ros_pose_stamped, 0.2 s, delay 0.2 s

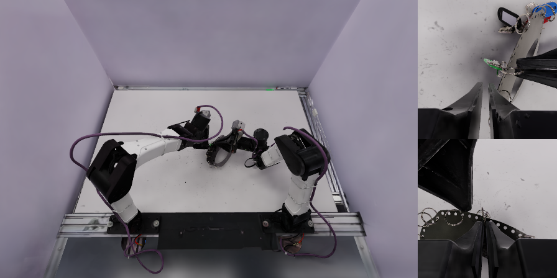R 330 -36 93, 28 96 -4, 96 -28 -7, 2. L 322 18 90, 49 -33 -80, -20 -94 26, 10. Camera -110 11 854, 52 -1 -86, -1 -100 0
right_pose: {position: {x: 0.3303, y: -0.0355, z: 0.0927}, orientation: {x: -0.592, y: -0.413, z: -0.538, w: 0.435}}
right_gripper: {position: 0.0020}
left_pose: {position: {x: 0.3215, y: 0.0180, z: 0.0900}, orientation: {x: 0.948, y: -0.062, z: 0.271, w: 0.156}}
left_gripper: {position: 0.0100}

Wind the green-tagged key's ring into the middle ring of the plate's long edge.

right_pose: {position: {x: 0.3301, y: -0.0356, z: 0.0924}, orientation: {x: -0.592, y: -0.413, z: -0.538, w: 0.435}}
right_gripper: {position: 0.0000}
left_pose: {position: {x: 0.3203, y: 0.0125, z: 0.0850}, orientation: {x: 0.950, y: -0.076, z: 0.274, w: 0.128}}
left_gripper: {position: 0.0098}
